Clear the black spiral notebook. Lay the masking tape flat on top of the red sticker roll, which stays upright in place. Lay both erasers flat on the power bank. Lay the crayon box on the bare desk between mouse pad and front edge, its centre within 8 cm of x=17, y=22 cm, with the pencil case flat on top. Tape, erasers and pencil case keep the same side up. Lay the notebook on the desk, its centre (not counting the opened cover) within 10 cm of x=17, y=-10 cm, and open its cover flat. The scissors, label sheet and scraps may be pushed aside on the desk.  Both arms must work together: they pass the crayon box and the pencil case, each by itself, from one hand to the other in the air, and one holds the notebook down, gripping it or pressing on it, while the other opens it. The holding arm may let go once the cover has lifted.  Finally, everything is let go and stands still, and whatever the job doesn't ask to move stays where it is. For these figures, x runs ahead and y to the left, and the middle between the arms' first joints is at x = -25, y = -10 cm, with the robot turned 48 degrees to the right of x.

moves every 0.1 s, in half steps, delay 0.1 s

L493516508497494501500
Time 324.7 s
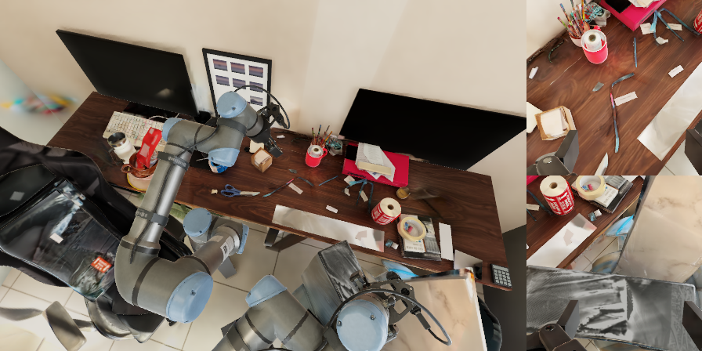C560 R577690267546586523545500411088 L513695395543588522547499411088

L474564531487480507500
L443630557474460513500
L410694571462440518500
L382736560456426521500
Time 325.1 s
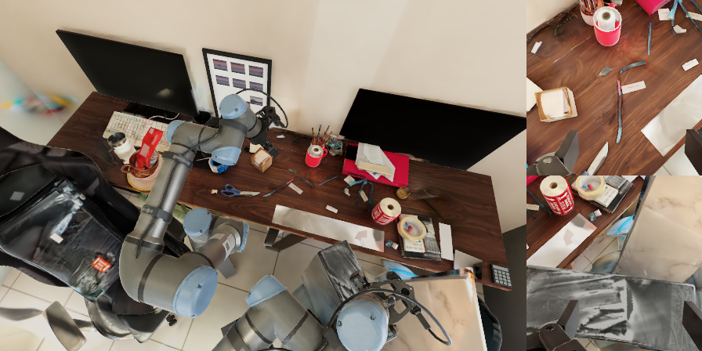C560 R577690267546586523545500411088 L506710402535592519560493421088

L359760531451416526500
L350762490450414527500
L354748450452416528500
L373718420455422528500
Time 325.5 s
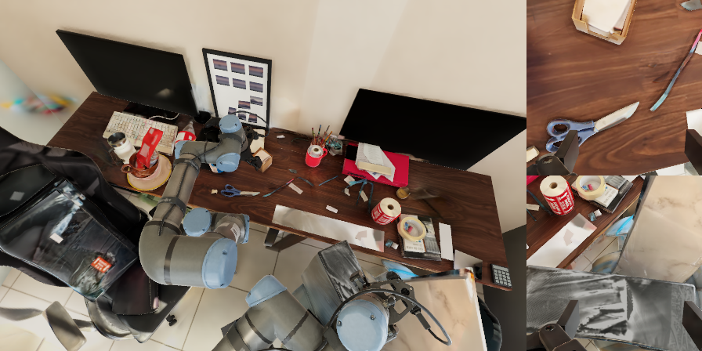C560 R577690267546586523545500411088 L481757405513599502593488465088

L397676406461434524500
L426628411469448519500
L456576439482468513500
L483532472492486507500
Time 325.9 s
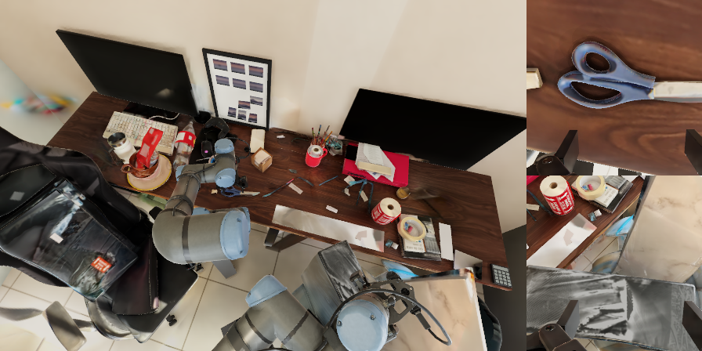C560 R577690267546586523545500411088 L463788390502598481600499506088

L497506494
hold
hold
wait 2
L500512500500500500479
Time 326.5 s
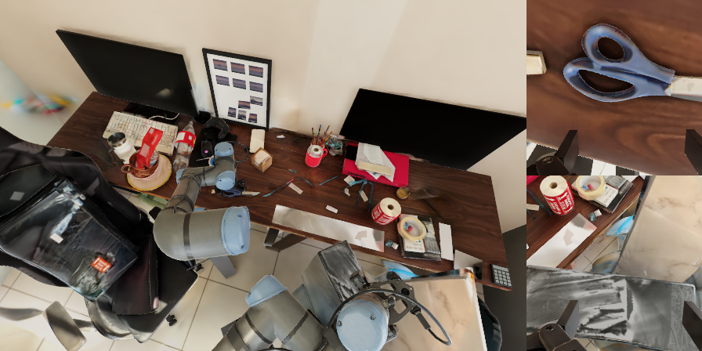C560 R577690267546586523545500411088 L462790387501598479600501510088

L500522500500498500479
L498532499500498500480
L498530499
L498528499
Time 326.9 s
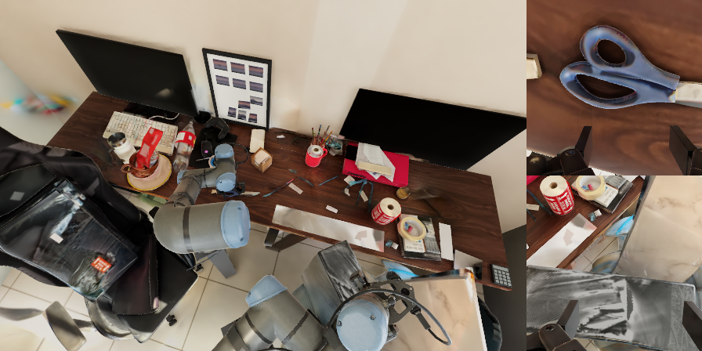C560 R577690267546586523545500411088 L462794387501598479599501511067

L500524500
L501522503
L499520506
L500512516
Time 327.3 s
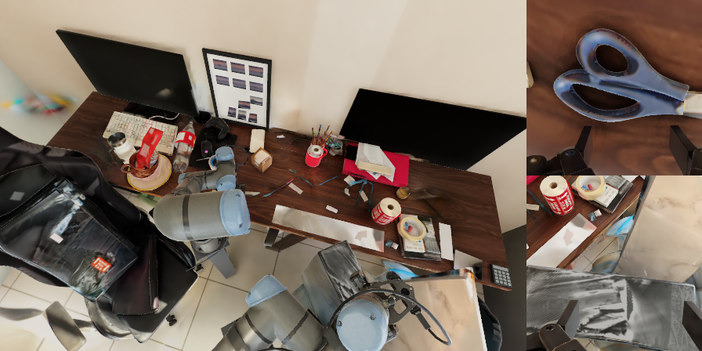C560 R577690267546586523545500411088 L461798388501598479599501511067

L501504523
L503500531503504499500
L506500531503508499500
L508500532504510500500
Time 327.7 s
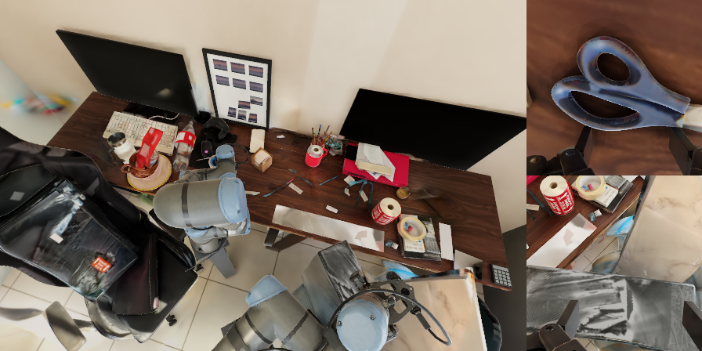C560 R577690267546586523545500411088 L462799392501598480600501509067

L508500532504510500500
L508500532504510500500
L509500530504510500500
L510500531504508500500
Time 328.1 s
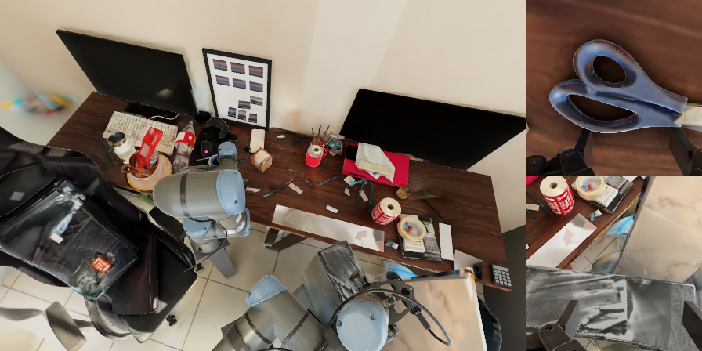C560 R577690267546586523545500411088 L463799397500598482600501503067

L509500530504508500500
L510500531503510499500
L510500531504510500500
L512500532504510500500
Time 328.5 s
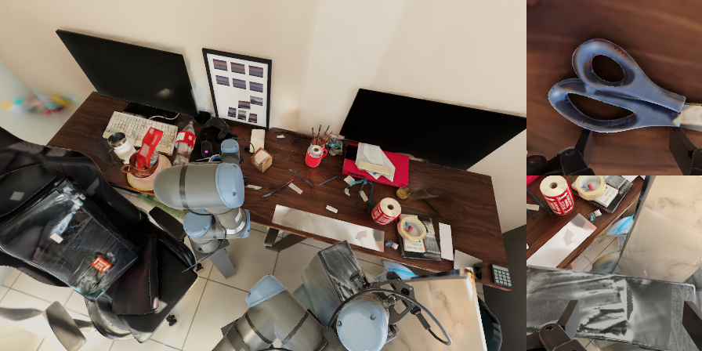C560 R577690267546586523545500411088 L465799403499599485600501498067

L510500531504510500500
L511500529503510499500
L511500529505510498500
L513500530505508498500
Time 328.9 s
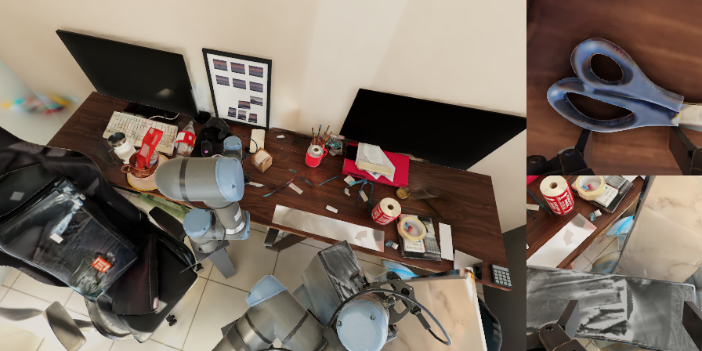C560 R577690267546586523545500411088 L467800408498599487600501492067

L513500530505510498500
L516500529503510499500
L514500528503510499500
L516500529504508500500
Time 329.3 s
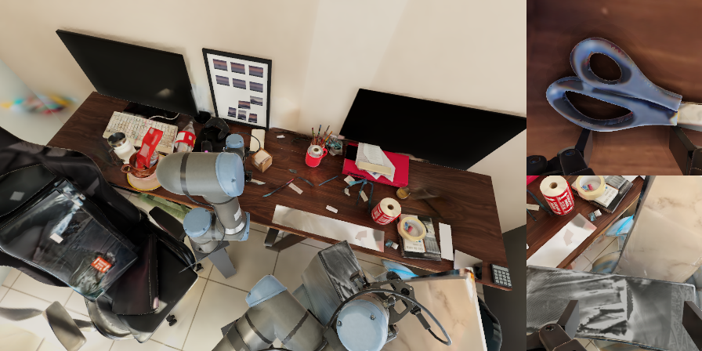C560 R577690267546586523545500411088 L469800413498599490599500486067

L514500528504510500500
L517500528504510500500
L515500527503510499500
L510500519503506499500
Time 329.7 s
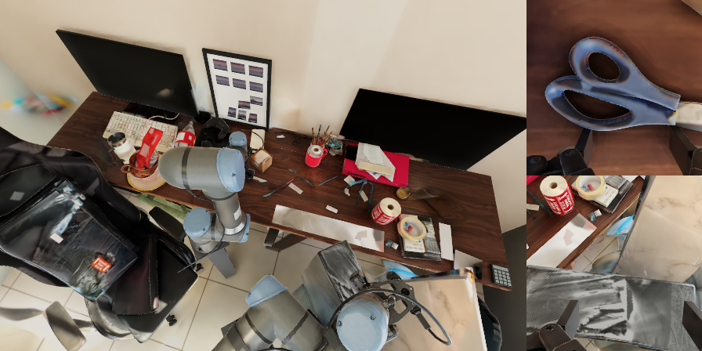C560 R577690267546586523545500411088 L472800418498600492598501480067

L503492504
L499484493
L498476492
L499476497
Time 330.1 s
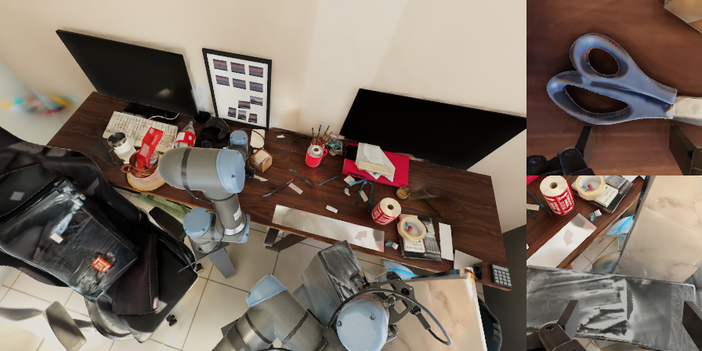C560 R577690267546586523545500411088 L473798419498600493598501478067

L500474500
L501474503
L499474502
L499474502
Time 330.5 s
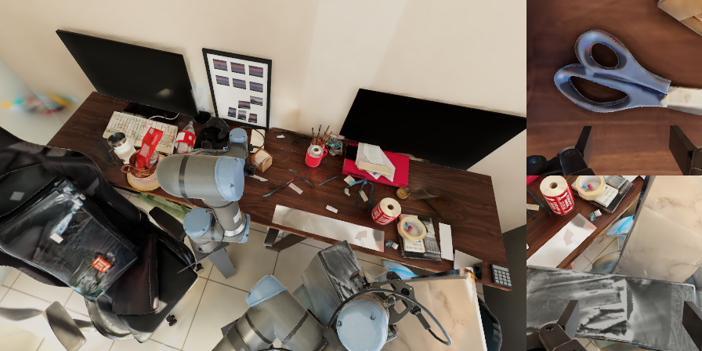C560 R577690267546586523545500411088 L472793418498600493598501478067

L499474502
L501474503
L501482503
L501492503
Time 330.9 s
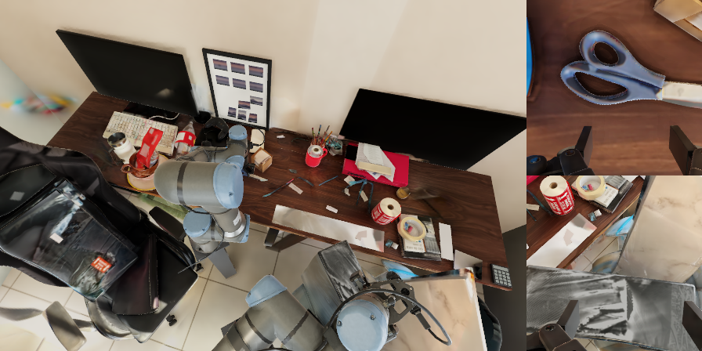C560 R577690267546586523545500411088 L472789418498600493598501478067

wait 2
R504500505
R516498516
R534494533498500503500
R556492552497498505500
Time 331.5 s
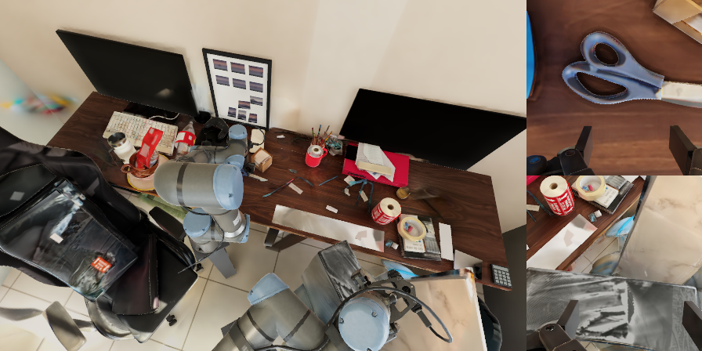C560 R579690269545586523545500411088 L472788418498600493598501478067

R577498568496498507500
R594506582494498506500
R610518594494498506500
R625532604493498508500
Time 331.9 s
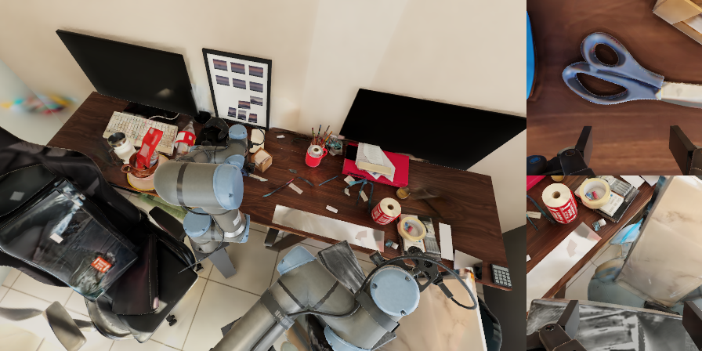C560 R593690282542589521546499411088 L472788419498600493598501478067

R638552609495498509500
R649572615494498510500
R654594613494498510500
R656616610494498510500
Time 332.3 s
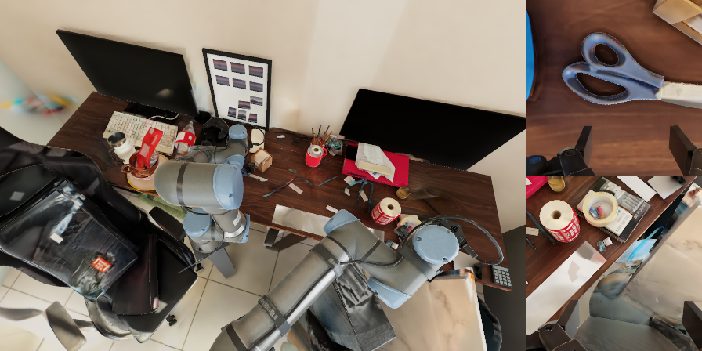C560 R619701302536592518547498412088 L472788419498600493598501478067

R654638602494498510500
R648654592496498511500
R638666581496498511500
R624672569496498511500
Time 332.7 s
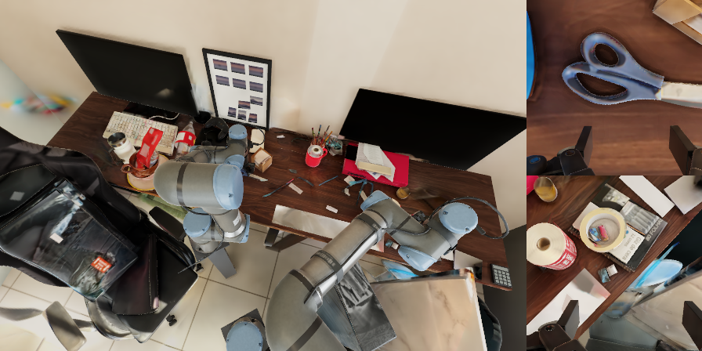C560 R647726321529594515548499412088 L472788419498600493598501478067

R609674556495498509500
R593666543496498507500
R574650532498498508500
R556624522499498506500
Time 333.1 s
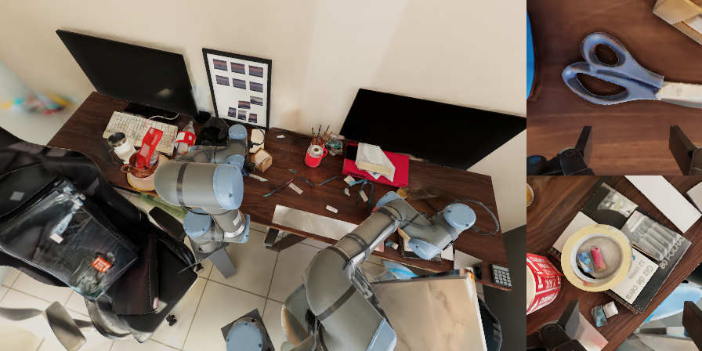C560 R666757331524596513550499413088 L472788419498600493598501478067

R540596515
R526560507499500502500
R511526504
R504506500
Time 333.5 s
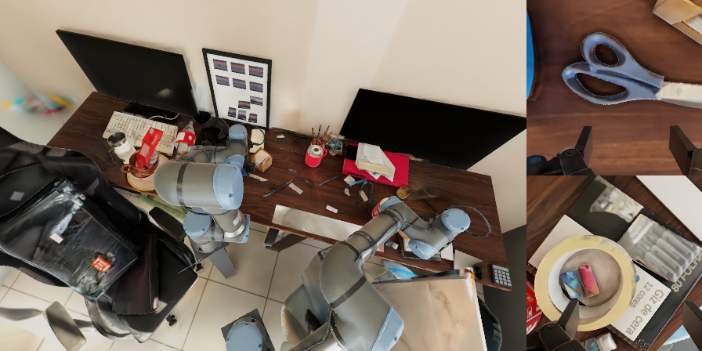C560 R673773334521597512550500413088 L472788419498600493598501478067

hold
hold
hold
R503510502500500500462
R505520503500500500462
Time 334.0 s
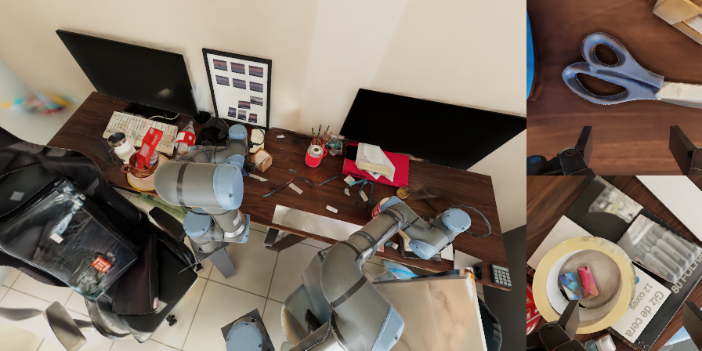C560 R673774334521597512550500413088 L472788419498600493598501478067

R507526504500500500463
R510526503500500500479
R510526503500500500494
R509528505
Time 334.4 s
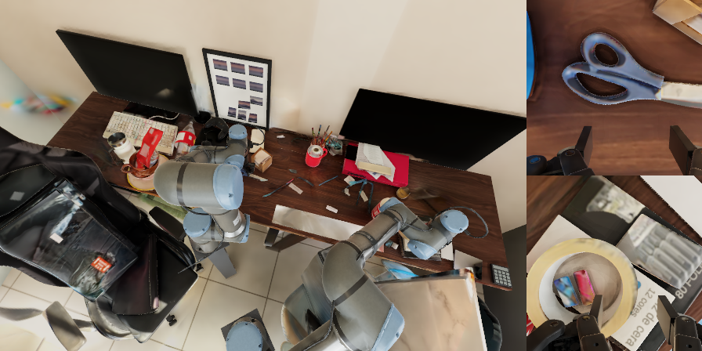C560 R675778334521597512550500413050 L472788419498600493598501478067

R507526504
R507526504
R505522503
R505522503
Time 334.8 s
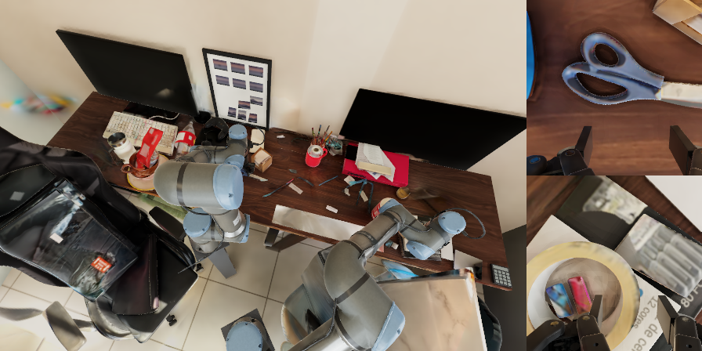C560 R676783335521597512550500413050 L472788419498600493598501478067

R505520503
R505522503
R503512502500500500460
R502506501500500500460
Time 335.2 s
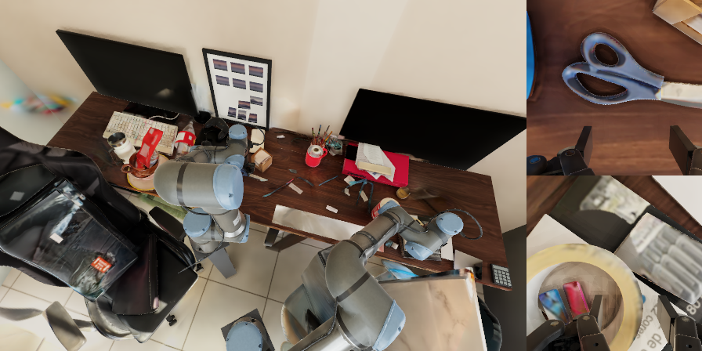C560 R677787335521597512550500413050 L472788419498600493598501478067

R502500501500500500460
R500500500500500500466
R500500500500500500480
R500500500500500500481
